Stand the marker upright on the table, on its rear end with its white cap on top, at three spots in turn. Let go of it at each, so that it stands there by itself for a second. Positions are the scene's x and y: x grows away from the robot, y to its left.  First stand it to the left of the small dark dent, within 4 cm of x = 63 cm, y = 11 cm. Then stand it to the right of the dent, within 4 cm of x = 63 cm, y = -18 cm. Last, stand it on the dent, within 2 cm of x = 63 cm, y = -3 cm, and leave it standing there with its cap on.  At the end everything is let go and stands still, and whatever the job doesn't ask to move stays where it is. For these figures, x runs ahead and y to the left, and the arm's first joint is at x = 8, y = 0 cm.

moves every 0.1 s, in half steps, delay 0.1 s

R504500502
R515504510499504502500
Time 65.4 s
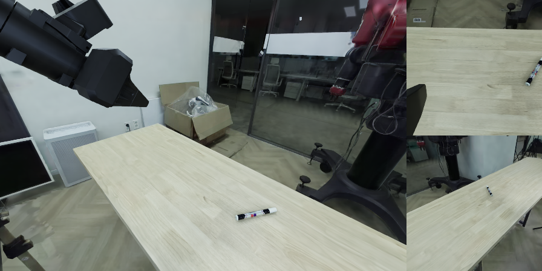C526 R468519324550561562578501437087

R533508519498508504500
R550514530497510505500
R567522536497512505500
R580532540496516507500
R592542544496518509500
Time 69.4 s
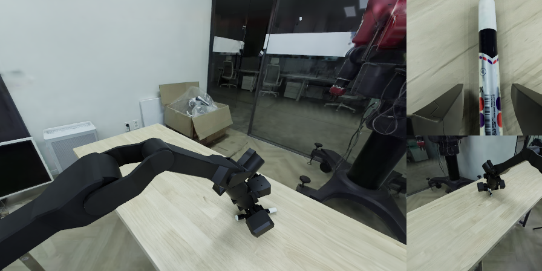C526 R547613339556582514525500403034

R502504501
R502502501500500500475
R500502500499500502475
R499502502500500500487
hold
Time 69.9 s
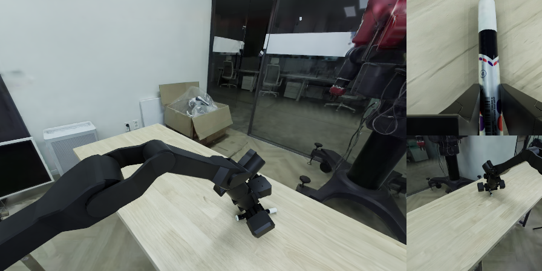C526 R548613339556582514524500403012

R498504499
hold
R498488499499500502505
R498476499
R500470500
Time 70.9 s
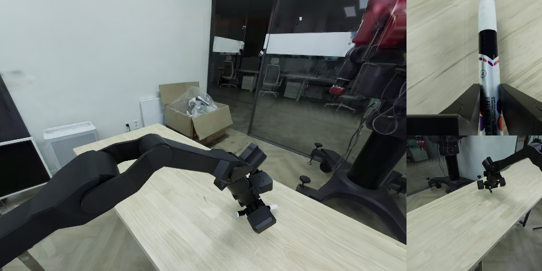C526 R547609339555582514525500403012

R502496501
R502496501
hold
hold
hold
hold
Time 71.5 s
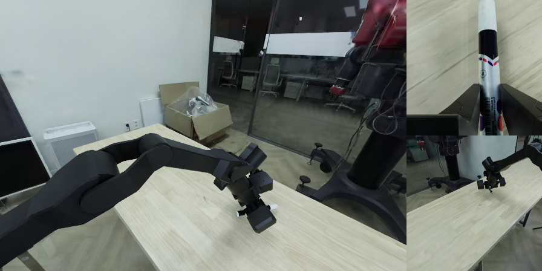C526 R547608339555582514525500403012

R498498504
R486498515501494498500
R466502528500488500500
R446506540499482502500
R430506550499476502500
R415506554499472502500
R402506552499470502500
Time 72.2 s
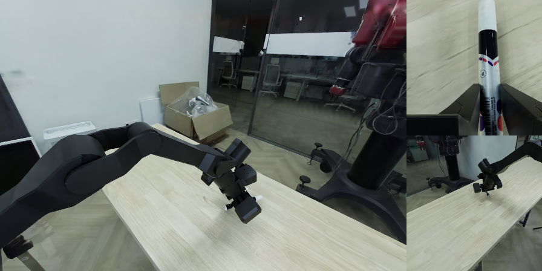C526 R533608349552582522540500408012

R388508549500466500500
R377510544500464500500
R372508536500464500500
R368506527500464500500
R369506515500464500500
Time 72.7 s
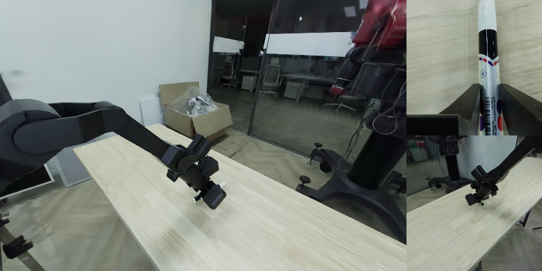C526 R507609358544582536563500422012

R372508505499464502500
R380506498498468499500
R391506490498472499500
R404504486500474500500
R423502484500478500500
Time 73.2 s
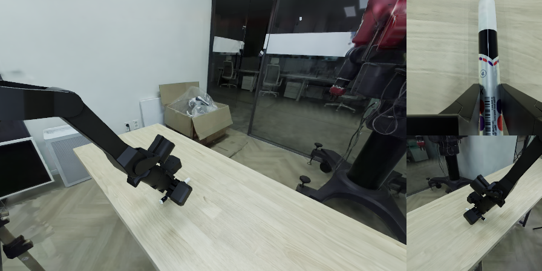C526 R475610358531582547583500445012

R444502487500484500500
R466502492500490500500
R487502496
hold
hold
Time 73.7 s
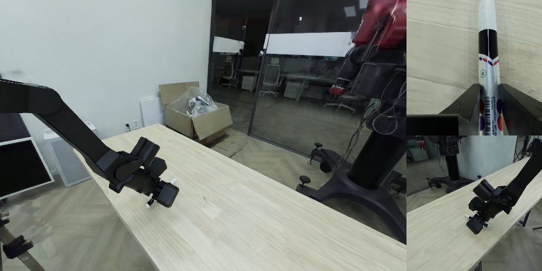C526 R467610357528582550587500451012

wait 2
R501506498
R500510500
R500510500
R498510499
R498510499
R498510499
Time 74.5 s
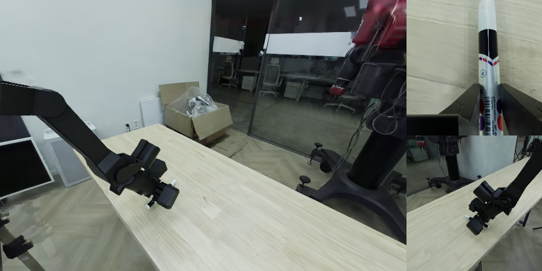C526 R467611356528582550587500451012

R500508500
R500508500
R500506500500500500522
R500502500500500500522
R498502499500500500514
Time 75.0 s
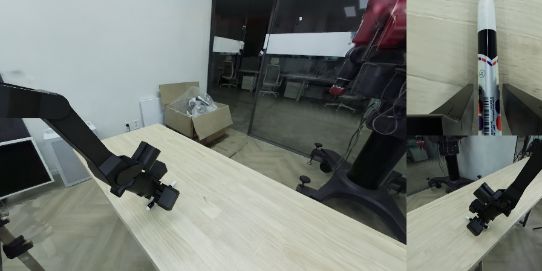C526 R467613357528582550587501451028

hold
hold
hold
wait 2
R499500497487500507500
R499498493475500514500
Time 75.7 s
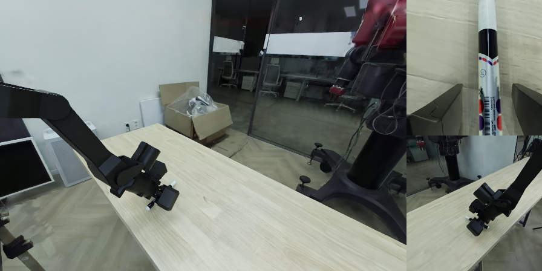C526 R467613357527582550587501451034

R500498496466500519500
R501500498467500517500
R500498500469500518500
R500500500469500518500
R500500500466500519500
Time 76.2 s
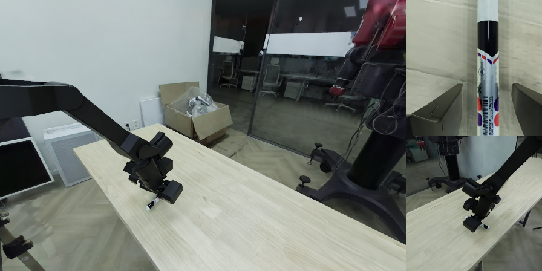C526 R467613356512597522587501451034

R500500500466500519500
R499498497467500517500
R501498498469500518500
R498498499469500518500
R499500497466500519500
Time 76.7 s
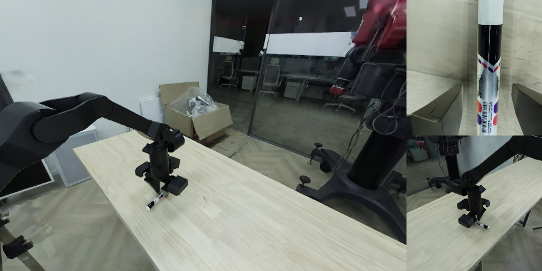C526 R467613356497600497587501451034

R501500498479500510500
R501498498494502504500
hold
hold
hold
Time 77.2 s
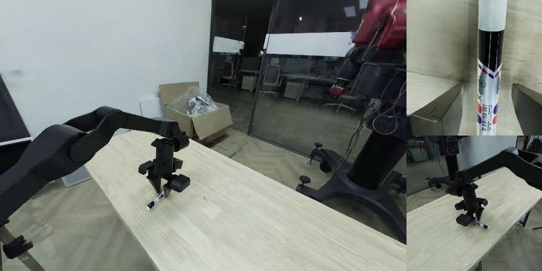C526 R467614356491599485587501451034

R500500500500500500474
R500500500500500500474
R500498500500500500488
hold
hold
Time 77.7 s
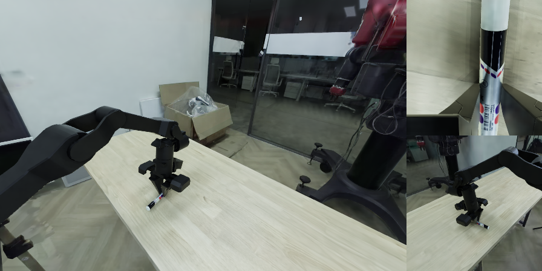C526 R467613356491598485587501451012

hold
R503488504507500495505
R504476506515500492500
R505472507519500489500
R504472506519500489500
R504474509522500487500
R506472514528500485500
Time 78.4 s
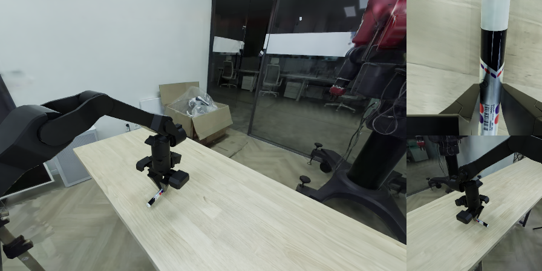C526 R468608357498600498587501451012

R506478510522500487500
R505480512525498486500
R507478517533500483500
R508478520537500480500
R508478520537500480500
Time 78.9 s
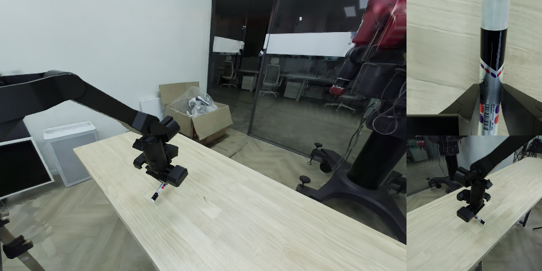C526 R470602360512597522587500451012

R509482518535500479500
R511480519535500479500
R512480521535500479500
R511482519537500480500
R512484521537500480500
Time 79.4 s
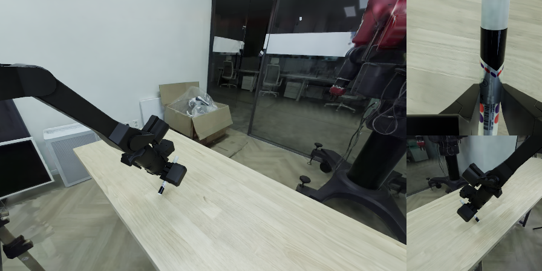C526 R473597366529579553587500451012

R510486521534500481500
R505492512521500488500
R505494512520500488500
R504498513522500487500
R507494513522500487500
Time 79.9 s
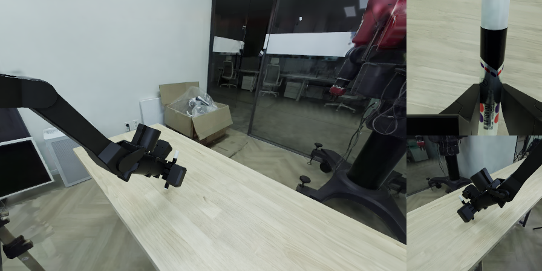C526 R475595369538563568587500451012

R505496512521500490500
R505498512519498489500
R505498512519498489500
R504498509516500490500
R504500509513500491500
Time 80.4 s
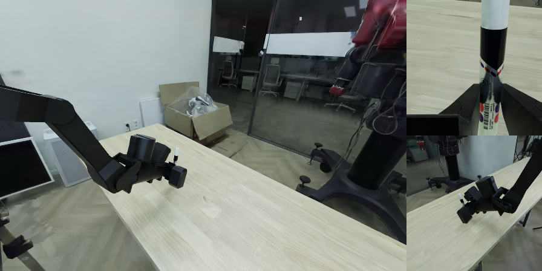C526 R476594373543546578587501451012

R503500508513500493500
R504500509515500492500
R504498509515500492500
R503500508513500491500
R502500505509500496500
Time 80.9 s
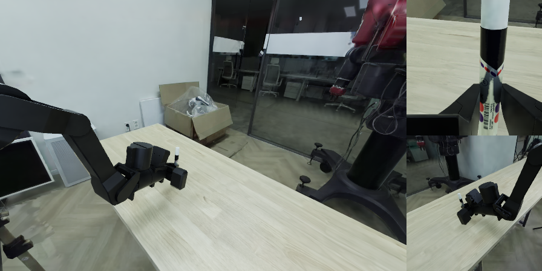C526 R478594375546532583587500451012

R502500505509500496500
R504498506512500495500
R503502508513500493500
R504502509513500493500
R504500509513500493500
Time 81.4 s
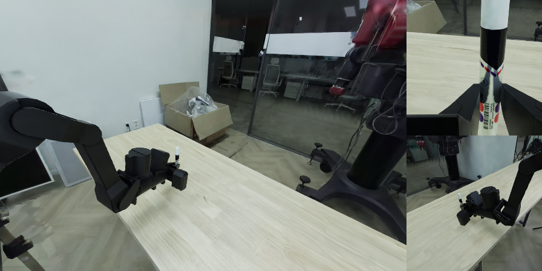C526 R479594377547521585587500451012

R504500506510500494500
R503500504506500496500
hold
hold
hold
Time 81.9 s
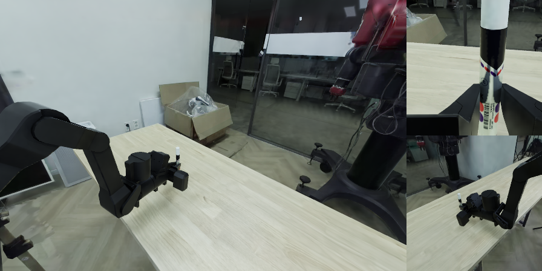C526 R479594378548516586587500451012

hold
R498502499
R500506500
R498510499
R500508500
R500508500
R500506500
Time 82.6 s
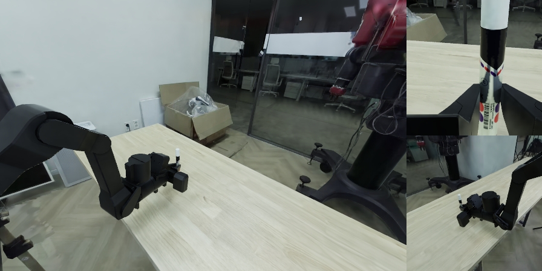C526 R479596377548516586587500451012

R500506500
R500502500500500500532
R500502500500500500532
R500502500500500500521
hold
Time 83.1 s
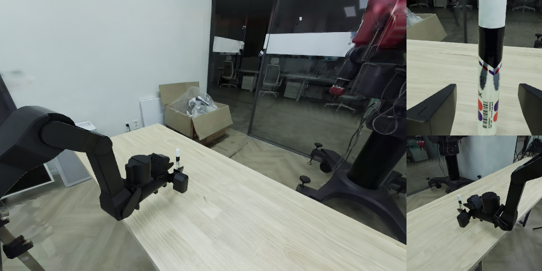C526 R479597377548516586587500451045

hold
hold
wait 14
R500500500500500500464
R500500500500500500464
R500500500500500500479
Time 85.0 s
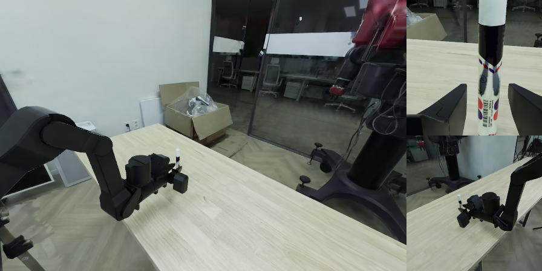C526 R479597377548516586587500451021

hold
hold
hold
R500488500500500500505
R500476500
R500470500
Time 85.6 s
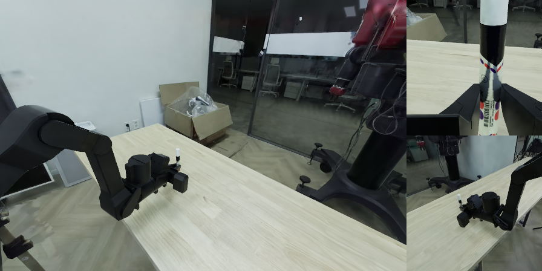C526 R479596377548516586587500451012

R500480500
R500494500
hold
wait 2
R518502491500504500500
R566502466500514500500
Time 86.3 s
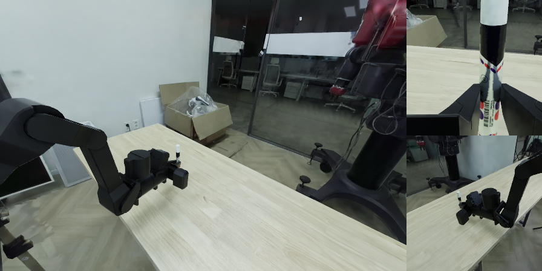C526 R480592377548516586587500451012

R625502429500528500500
R668502392500540500500
R684506362500546500500
R677506345500546500500
R653506342500544500500
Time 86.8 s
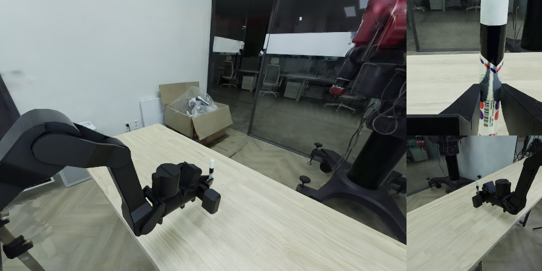C526 R514593353571516568569500428012

R616506363500536500500
R568502413500522500500
R527500464500508500500
R504500496
hold
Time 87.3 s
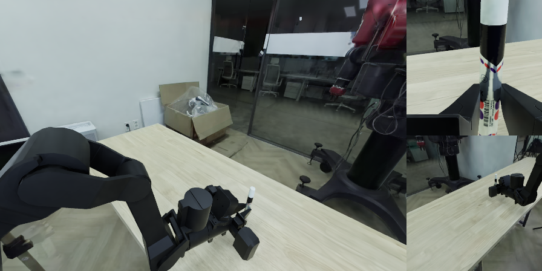C526 R535594330584516551552500414012

hold
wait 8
R501504498
R498510499
R500510500
R500506500
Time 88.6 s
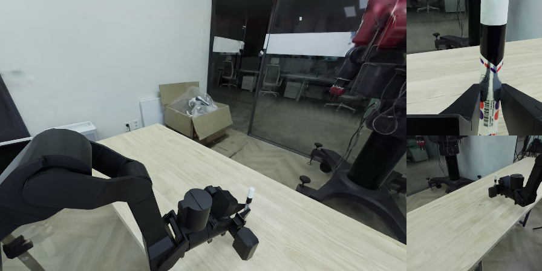C526 R534596330584516551552500415012

R500506500
R500506500
R500506500
R500504500
R500502500500500500533
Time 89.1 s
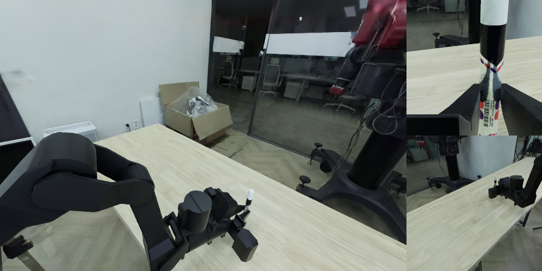C526 R535597330584516551552500415012

R500502500500500500533
R500500500500500500522
hold
hold
hold
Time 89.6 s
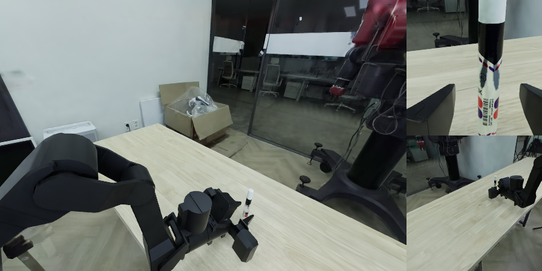C526 R534597330584516551552500415045

hold
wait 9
R500500500500500500463
R500500500500500500463
R500500500500500500479
hold
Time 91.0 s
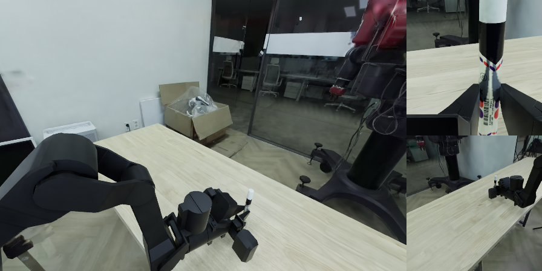C526 R534597330584516551552500415012

hold
hold
R500488500500500500505
R500476500
R500470500
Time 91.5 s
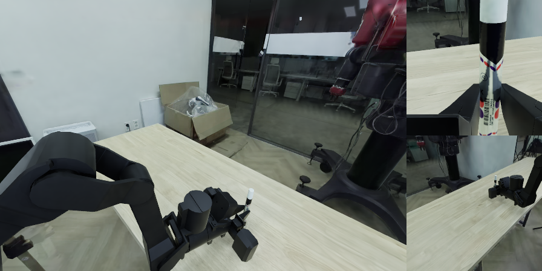C526 R534596330584516551552500415012

R500482500
R500494500
hold
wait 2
R466504537500490500500
R390510608500470500500
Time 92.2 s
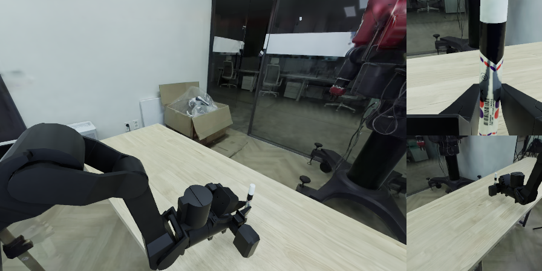C526 R534593331584516552553500415012

R321516656500454500500
R338512627500460500500
R423504555500480500500
R487498507
R504496497
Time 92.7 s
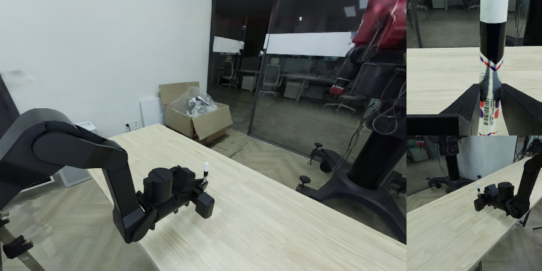C526 R506595355568516572573500431012

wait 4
R500504500
R500510500
R503510499
R500506500
R500504500
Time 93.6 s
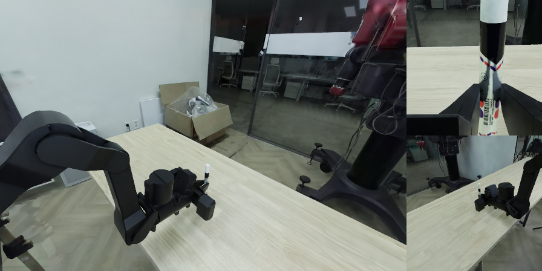C526 R506596355568516572573500431012

R500506500
R502506501
R502504501
R500502500500502500532
R500502500500502500532
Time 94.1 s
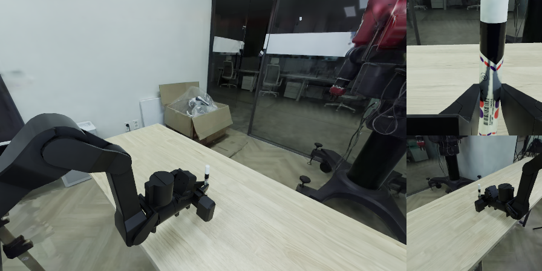C526 R506597355568516572573500431022

R499500502500500500521
hold
hold
hold
hold
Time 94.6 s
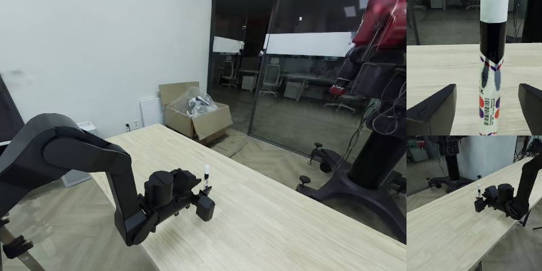C526 R506597355568516572572500431044

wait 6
R493498492500500500540
R486496484500500500540
R482494482500500500529
R486494484500500500507
R490496488
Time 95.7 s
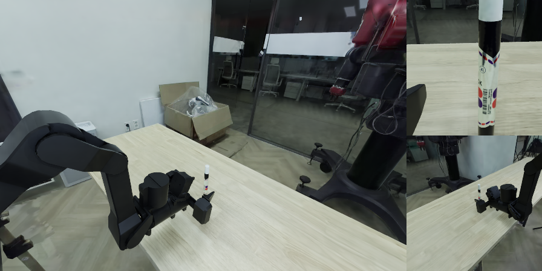C526 R503596352568516572572500431087

R488490487
R487482487
R486478484
R486478484
R483478485
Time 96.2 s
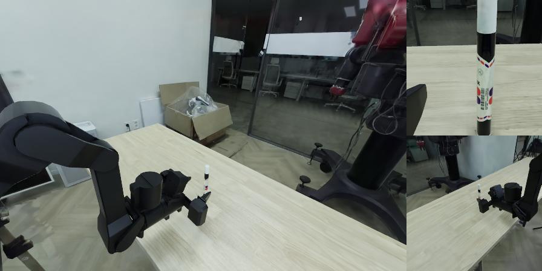C526 R500592348568516571572500431086

R484480487
R493490492
R499496497
hold
hold
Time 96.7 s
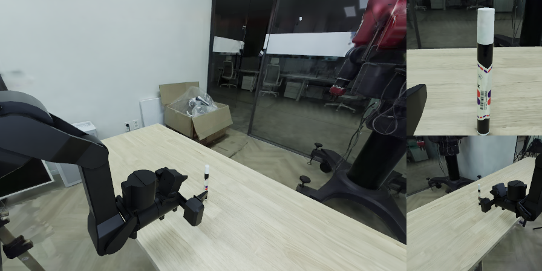C526 R498590347568516572572500431086

hold
hold
hold
hold
hold
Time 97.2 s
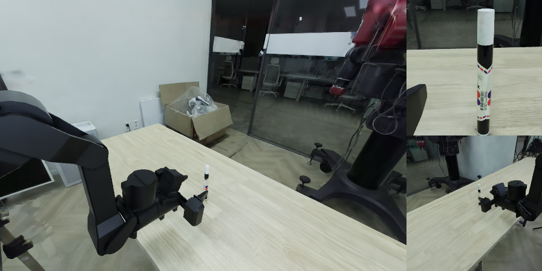C526 R498590347568516572572500431086

hold
hold
hold
hold
hold
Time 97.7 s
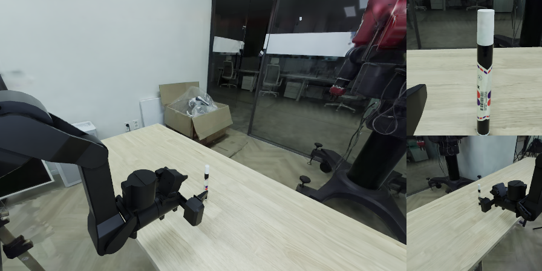C526 R498590347568516572572500431086

done
